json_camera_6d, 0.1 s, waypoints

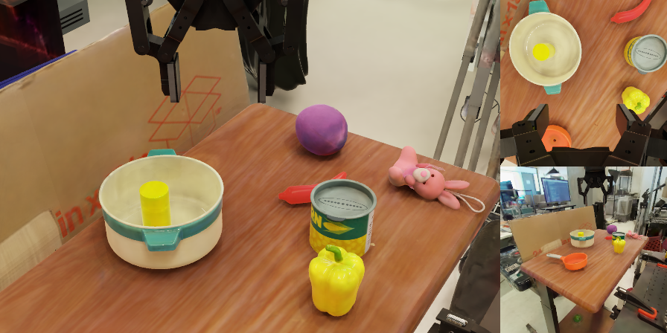R -26 -68 609, 1 83 56, 100 1 -3, 63. Camera 494, 0 -83 -56
{"arm": {"position": [-0.026, -0.068, 0.609], "rotation": [0.026, -0.560, 0.828, 1.000, 0.008, -0.026], "gripper": 0.063}}

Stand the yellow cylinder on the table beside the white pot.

{"arm": {"position": [-0.083, -0.045, 0.688], "rotation": [0.080, -0.558, 0.826, 0.997, 0.042, -0.068], "gripper": 0.052}}
